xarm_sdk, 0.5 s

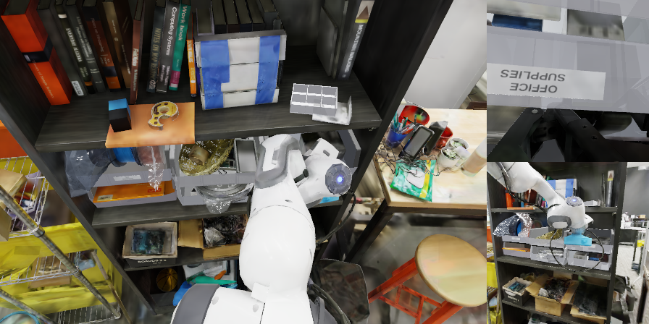R 632 -67 272, 66 25 -71, -34 94 1, 60. Camera -16 3 1053, 63 8 -77, 13 -99 1
arm.set_servo_cartesian([631.9, -67.2, 272.2, 179.0, 44.8, -160.9])
arm.set_gripper_position(577)

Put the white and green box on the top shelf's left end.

arm.set_servo_cartesian([649.2, -63.5, 262.6, 179.9, 37.3, -159.6])
arm.set_gripper_position(572)
